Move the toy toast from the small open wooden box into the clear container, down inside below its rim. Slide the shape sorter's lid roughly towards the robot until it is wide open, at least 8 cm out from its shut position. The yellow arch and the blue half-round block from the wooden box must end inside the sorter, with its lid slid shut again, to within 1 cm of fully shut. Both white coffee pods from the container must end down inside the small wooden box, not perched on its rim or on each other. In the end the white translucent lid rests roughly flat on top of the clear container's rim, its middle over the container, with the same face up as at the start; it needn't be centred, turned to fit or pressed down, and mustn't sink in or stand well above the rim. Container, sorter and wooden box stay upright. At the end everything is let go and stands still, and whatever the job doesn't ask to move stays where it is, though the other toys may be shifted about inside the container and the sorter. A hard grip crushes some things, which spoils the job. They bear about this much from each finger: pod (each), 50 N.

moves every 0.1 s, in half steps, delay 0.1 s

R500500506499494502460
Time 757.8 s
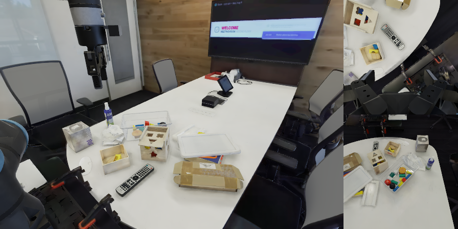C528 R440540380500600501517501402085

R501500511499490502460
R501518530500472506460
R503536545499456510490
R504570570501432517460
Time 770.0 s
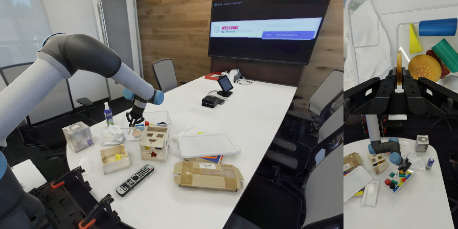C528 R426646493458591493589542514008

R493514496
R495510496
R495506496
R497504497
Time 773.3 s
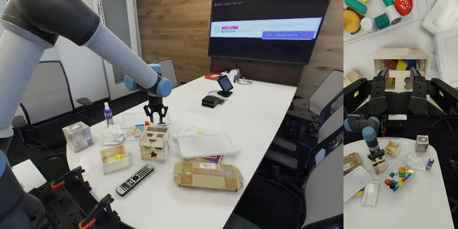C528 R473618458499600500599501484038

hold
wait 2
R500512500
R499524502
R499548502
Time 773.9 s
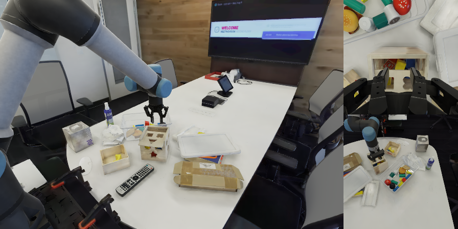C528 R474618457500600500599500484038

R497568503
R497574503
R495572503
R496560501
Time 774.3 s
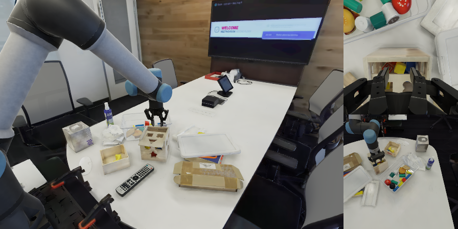C528 R474624458500600500599500484038

R496548501
R496536501
R496528501
R496520501
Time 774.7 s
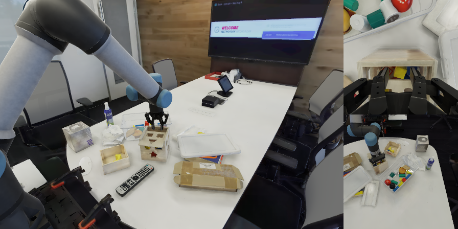C528 R474629458501600500599500484038

R496514499
R493510488
R492508477
R488508450
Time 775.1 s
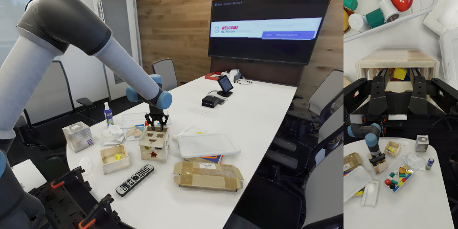C528 R474631457500600500599500484038

R486504429
R484500409
R483498399
R485498406
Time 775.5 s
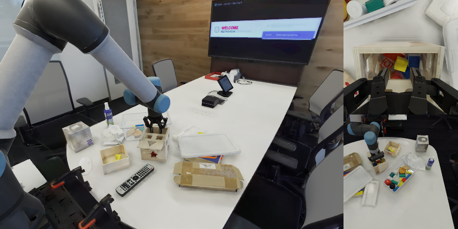C528 R472632450500600500599500484038

R486496414
R490496436
R493496454
R496496472
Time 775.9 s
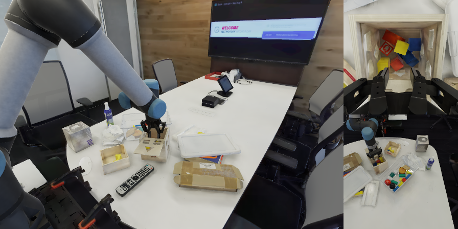C528 R470632440500600500599500484038

R498496485
R500496492
R501496496
hold
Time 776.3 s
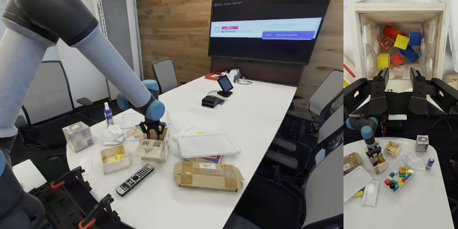C528 R470632437500600500599500484038

hold
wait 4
R497488503
R494474505
R465454498500496500500
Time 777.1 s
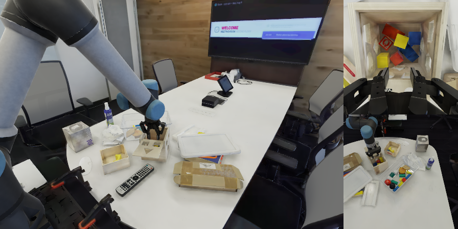C528 R470631437500600500599500484038

R436438489500492500500
R385444473500486500500
R342456456500480500500
R306480443501474498500
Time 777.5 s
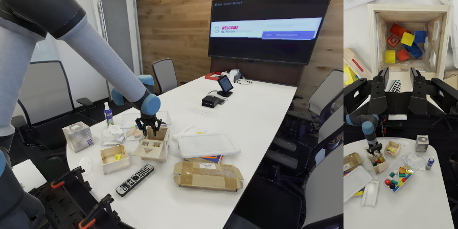C528 R463625436500600500599500487038

R286502435501470498500
R288538434501470498500
R296566434501472498500
R337594444500478500500
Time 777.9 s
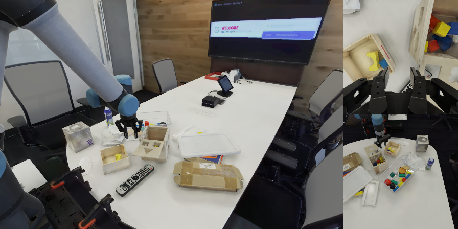C528 R440624429501600500600499498038

R374612455500482500500
R418604469500488500500
R448592480500492500500
R470568489
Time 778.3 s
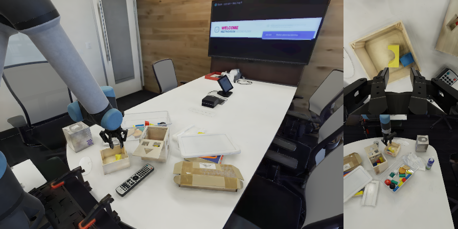C528 R423636424501600501600499506038

R483548493
R489530495
R493518496
R495512496
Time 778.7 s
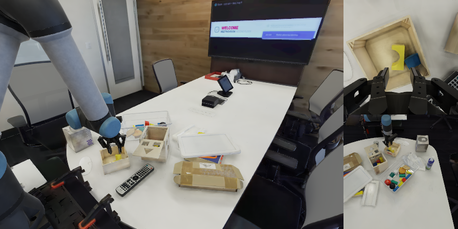C528 R421642423501600501600499507038

R495508496
R497506497
R497506497
R496504499
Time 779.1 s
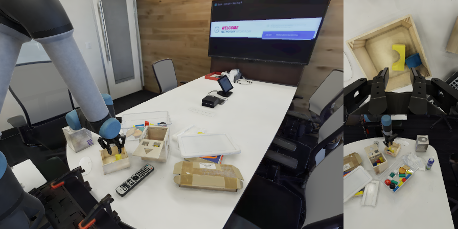C528 R421643422501600501600499507038

hold
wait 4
R502510501500502500500
R500522500500504500500
R501542498498508499500
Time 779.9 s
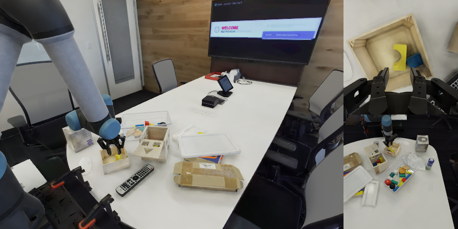C528 R420644422501600501600499507038

R501562498498508499500
R500564500500508500500
R502562501500506500500
R501550502
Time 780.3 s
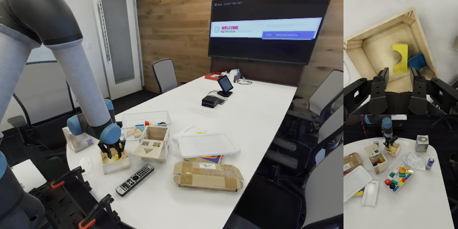C528 R420650422501600500600499504038

R503538503
R503528503
R503518503
R503512503
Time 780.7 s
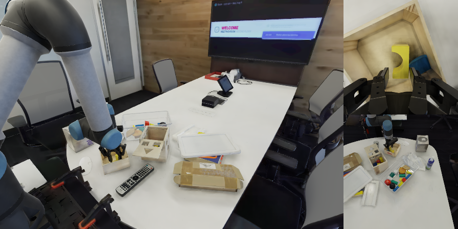C528 R420655422501600500600499503038

R503506503
R503502503
R505500504
R505500504
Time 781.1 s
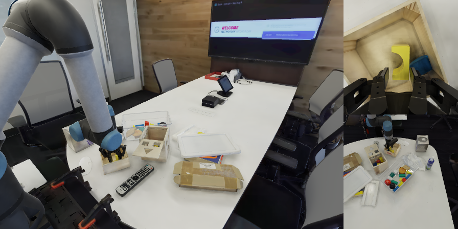C528 R420656422501600500600499503038

R503500503
R503500503
hold
hold
hold
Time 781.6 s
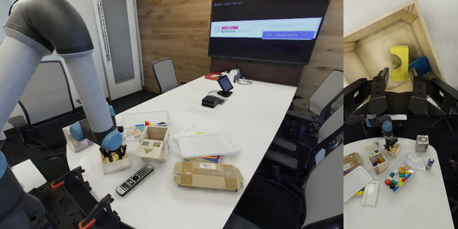C528 R420656422501600500600499503038

hold
hold
R498500499500500500462
R498498499500500500462
R498498499500500500462
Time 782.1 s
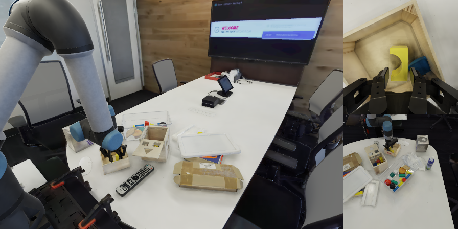C528 R420656422501600500600499503038

hold
R498484499500500500471
R500472500500500500471
R506430502500500500471
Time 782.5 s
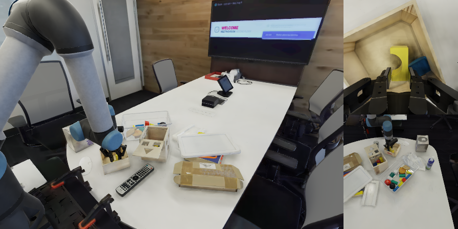C528 R420656422501600500600499503029

R511394503
R535354515500504500490
R557326526500506500490
R591324544500510500490
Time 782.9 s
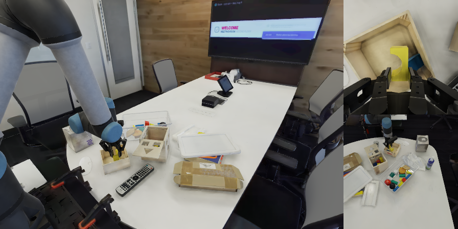C528 R422645423501600500600499502029

R622328560500514500490
R653352574500516500490
R675374585500520500490
R690398591502520501490
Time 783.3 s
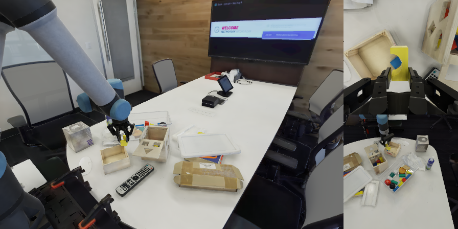C528 R435626430501600500600499497029

R699418596502522501490
R684446589502520501490
R666468580499518502490
R626492559499514502490
